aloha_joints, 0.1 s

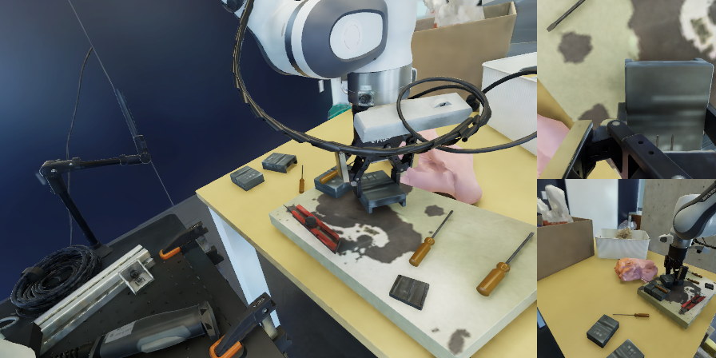R joints -4 39 -5 -102 6 139 -73, 639 -98 76, -2 1 -100, -87 50 2, 66. Camera 294 -361 377, 39 78 -49, 81 -55 -22
[-0.071, 0.676, -0.093, -1.784, 0.106, 2.425, -1.281, 0.76]

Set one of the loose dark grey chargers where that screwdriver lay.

[-0.069, 0.706, -0.095, -1.772, 0.105, 2.468, -1.279, 0.30]
